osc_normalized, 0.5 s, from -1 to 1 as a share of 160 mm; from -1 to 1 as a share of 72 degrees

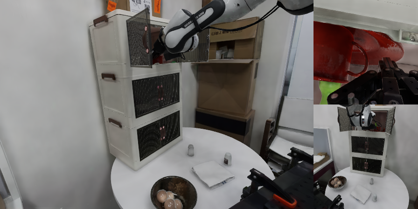R 882 83 597, 77 26 -59, -41 90 -13, 0. Camera 22 472 612, 86 -43 -29, -46 -88 -5

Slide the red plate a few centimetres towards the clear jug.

[0.002, -0.003, 0.003, 0.000, 0.000, 0.000, 0.99]
